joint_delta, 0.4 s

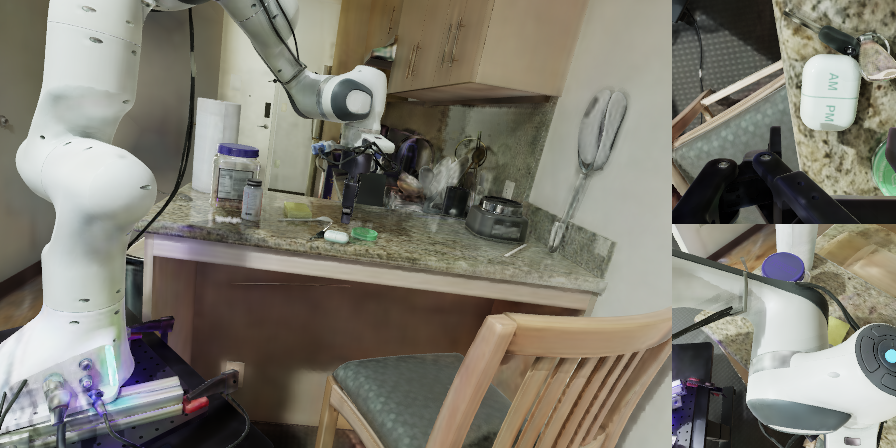R joints 7 5 -13 -118 0 122 48, 558 -62 65, -2 -2 -100, 82 57 -3, 68. Camera -219 -652 319, 75 60 -27, 65 -74 16

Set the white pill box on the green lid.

R492509498501514522463499
